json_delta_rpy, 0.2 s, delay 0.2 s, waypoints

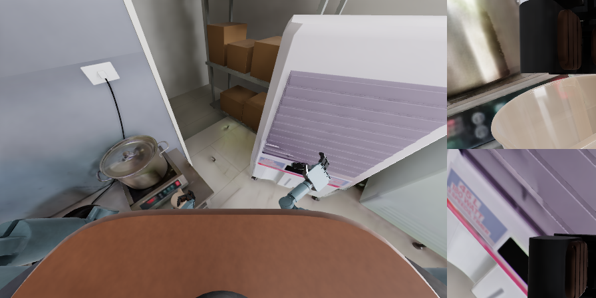R 461 -458 309, 68 20 -71, -22 97 7, 144, tips -79 -43 124, -125 -203 92, -100 -217 86, -14 -81 62, 5 -92 53. L 316 292 105, 49 86 -13, 87 -49 0, 107, tips -77 59 117, -101 178 109, -77 191 106, -12 82 61, 8 92 54. Base. Camera 63 -2 929, 64 1 -76, 0 -100 -1

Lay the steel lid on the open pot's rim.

{"right": {"position": {"x": -0.4, "y": -0.6, "z": 0.2}, "rotation": {"roll": -0.3, "pitch": -0.1, "yaw": 0.0}, "index": {"index_x": -0.3, "index_y": -0.4, "index_z": -0.5}, "middle": {"middle_x": -0.1, "middle_y": -0.2, "middle_z": -0.2}}, "left": {"position": {"x": -5.9, "y": 1.3, "z": 17.8}, "rotation": {"roll": 0.0, "pitch": 0.1, "yaw": -0.1}, "grip": 0.86, "thumb": {"thumb_x": -1.5, "thumb_y": -4.5, "thumb_z": 1.8}, "index": {"index_x": -6.3, "index_y": 12.3, "index_z": -6.3}, "middle": {"middle_x": -6.0, "middle_y": 12.4, "middle_z": -7.0}, "ring": {"ring_x": 0.0, "ring_y": 0.1, "ring_z": 0.1}, "little": {"little_x": 0.0, "little_y": -0.4, "little_z": -1.0}}}
